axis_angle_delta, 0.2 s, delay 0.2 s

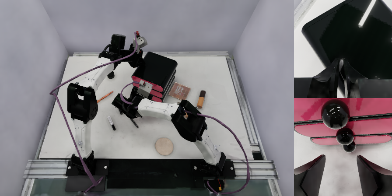R 357 44 102, 86 -31 -40, -41 -89 -20, 52. L 514 37 210, 41 -78 -47, -87 -49 4, 10. Camera -163 1 959, 51 2 -86, 1 -100 -2

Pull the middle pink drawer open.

right position: 2.5 -1.3 0.3; rotation: -0.48 -0.70 -0.52 4.3; gripper: 5.1
left position: 0.0 -0.7 -0.2; rotation: -0.33 -0.69 -0.65 3.3; gripper: 1.0
